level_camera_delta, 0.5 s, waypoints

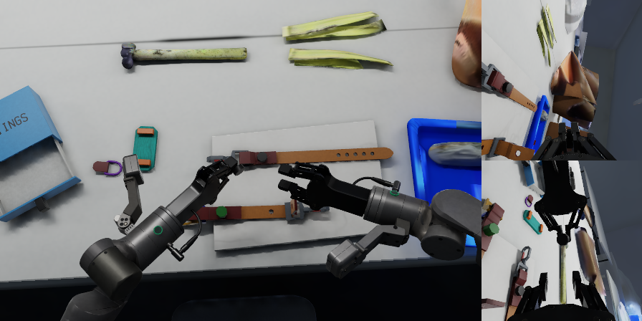R 76 674 167, -90 23 36, -5 -89 44, 33. L -16 680 193, 68 22 70, 3 -96 28, 7. Camera 850, 0 96 28, 100 0 0

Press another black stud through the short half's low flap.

R502498496510495501501 L532495497502500488493
